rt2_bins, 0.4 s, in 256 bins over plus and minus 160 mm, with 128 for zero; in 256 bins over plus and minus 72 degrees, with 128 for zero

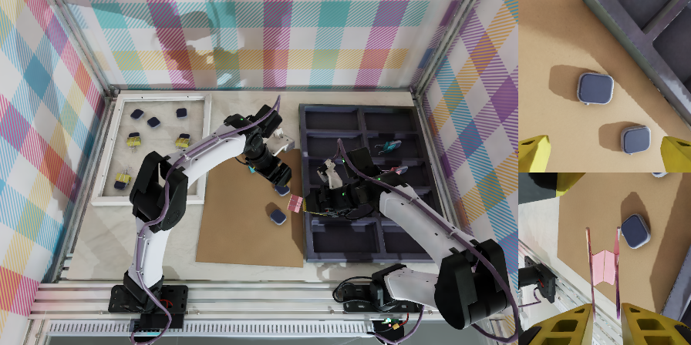R 206 -116 140, 7 70 -71, 15 -71 -69, 16. L 327 -28 112, 2 -39 -92, -70 -67 26, 73. Camera -167 10 960, 51 0 -86, 0 -100 -1

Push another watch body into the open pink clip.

0 127 127 129 135 132 132 255 109 131 111 136 122 118 55
